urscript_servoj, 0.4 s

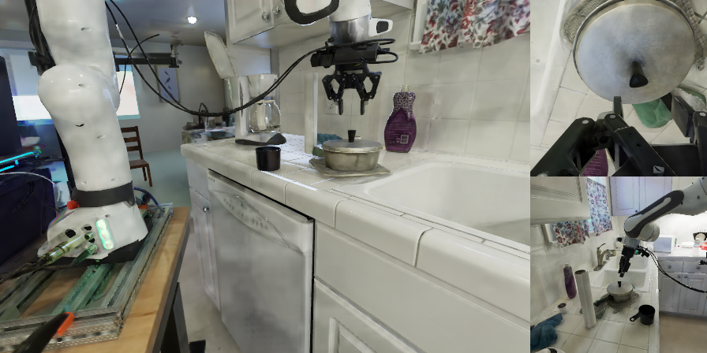R joints 13 3 -13 -118 25 133 -65, 616 49 164, 23 29 -93, -77 63 0, 46. Camera 285 -617 198, 13 95 -28, 99 -15 -3
servoj([0.2217, 0.0524, -0.2344, -2.0623, 0.4347, 2.3161, -1.1386])
rq_move(113)

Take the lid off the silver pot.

servoj([0.2179, 0.1348, -0.2113, -2.1047, 0.5123, 2.4371, -1.2046])
rq_move(112)
